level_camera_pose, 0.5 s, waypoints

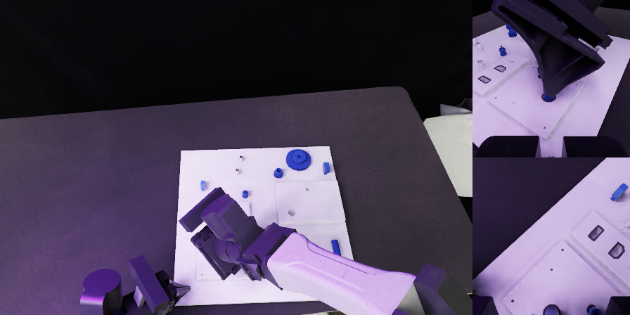R -29 766 278, -43 81 39, 68 1 73, 33. L -107 798 223, 75 38 54, 58 2 -81, 0. Camera 814, 0 82 57, 100 0 0
R493691320457581539568501573033 L473699306575538554558502419000

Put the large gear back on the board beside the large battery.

R493692320457581539568501573033 L473702304574541554559500419000
